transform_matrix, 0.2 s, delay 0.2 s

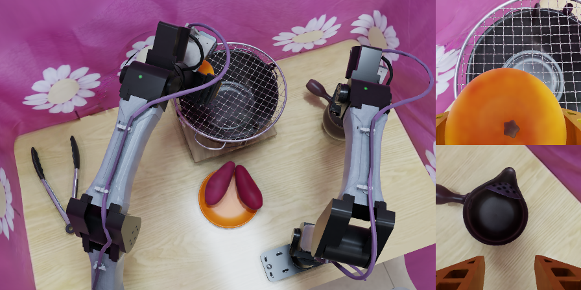R 252 -428 184, 22 -40 -89, -72 -68 13, 35. L 410 -101 250, 38 -46 -80, -77 -64 0, 72. Camera -60 5 1078, 34 -11 -93, -32 -95 0
right matrix: 0.656 -0.723 0.217 0.252 -0.617 -0.679 -0.397 -0.428 0.434 0.126 -0.892 0.184; gripper: 0.035
left matrix: 0.516 -0.767 0.382 0.410 -0.617 -0.642 -0.455 -0.101 0.594 -0.001 -0.804 0.250; gripper: 0.072

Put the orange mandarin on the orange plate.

right matrix: 0.712 -0.619 0.333 0.260 -0.527 -0.784 -0.329 -0.419 0.465 0.059 -0.883 0.184; gripper: 0.036
left matrix: 0.522 -0.764 0.379 0.410 -0.616 -0.645 -0.451 -0.101 0.589 0.002 -0.808 0.247; gripper: 0.032
